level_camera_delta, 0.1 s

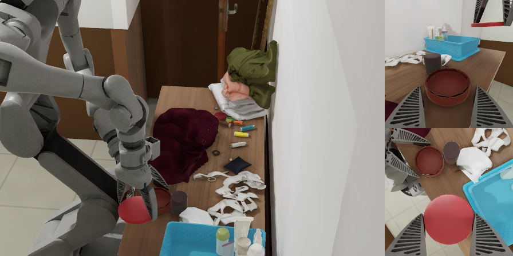R -157 1109 1128, 0 100 0, 82 0 -58, 109. L -139 1246 1325, 53 38 -76, -82 0 -57, 119. Camera 1261, 0 59 81, 100 0 0

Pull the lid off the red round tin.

R501499499501501500475 L496471507500500500501
